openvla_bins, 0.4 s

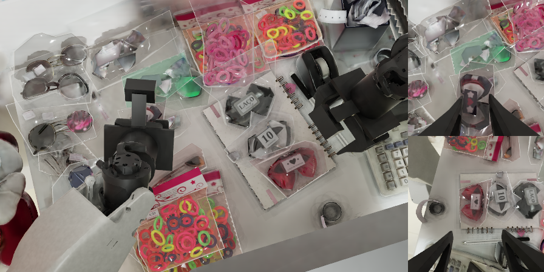R 196 -7 888, -40 46 79, -51 -83 22, 66. L -93 -17 925, 3 -40 92, 100 8 0, 34. Camera 982, 0 -26 -96

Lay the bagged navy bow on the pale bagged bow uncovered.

128 128 128 128 128 128 191 131 124 137 128 128 128 78
